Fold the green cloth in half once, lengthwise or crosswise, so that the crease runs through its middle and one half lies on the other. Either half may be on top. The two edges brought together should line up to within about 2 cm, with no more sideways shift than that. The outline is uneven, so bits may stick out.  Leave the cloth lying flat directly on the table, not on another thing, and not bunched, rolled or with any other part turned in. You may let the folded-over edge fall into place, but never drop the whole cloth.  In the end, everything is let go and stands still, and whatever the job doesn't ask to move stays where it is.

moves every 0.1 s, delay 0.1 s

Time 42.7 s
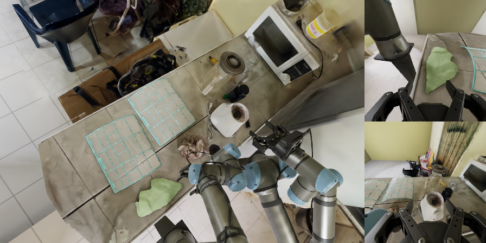C569 R638675299464558573586490550087 L574739229448567447428500570088

hold
L501505498500500500460
L502510497500500500460
L502514496500500500460
L502514497500500500460
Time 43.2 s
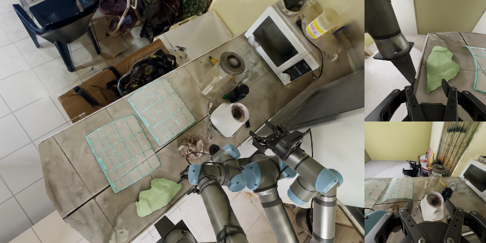C569 R638675299464558573586490550087 L575741228448567447428500570061

L501513498500500500476
L500512499500500500481
L500510499500500500495
L500508499
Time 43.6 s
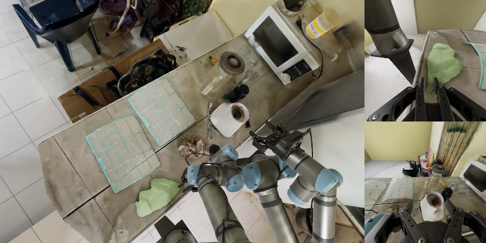C569 R638675299464558573586490550087 L575746228448567447428500570028

L500505499
L500504499
L500502499500500500472
L500501499500500500472
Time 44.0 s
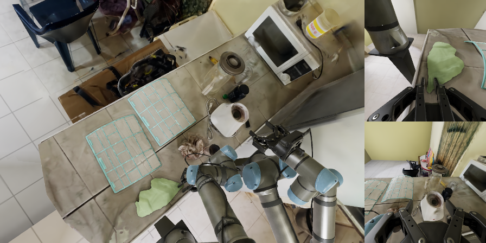C569 R638675299464558573586490550087 L575748228448567447428500570028

L500500500500500500473
L500500500500500500490
L500500500500500500492
L500500500500500500492
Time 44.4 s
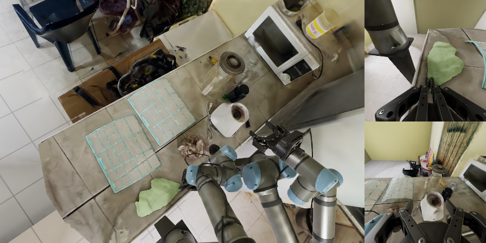C569 R638675299464558573586490550087 L575748227448567447428500570009

L500500500500500500492
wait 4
L499494499
L499488499
L499483499
L499483501
L497483500
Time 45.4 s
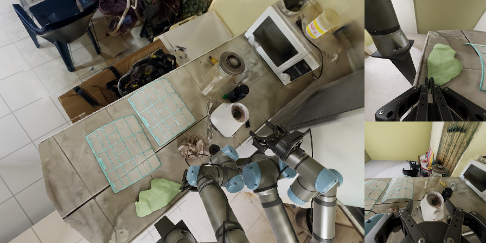C569 R638675299464558573586490550087 L575744227448567447428500570009

L496483499
L495483498
L495484499
L494485498
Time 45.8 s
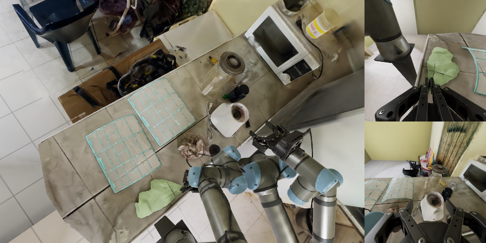C569 R638675299464558573586490550087 L574738226448567447428500570009

L493485497
L492485496
L491486495
L494492497
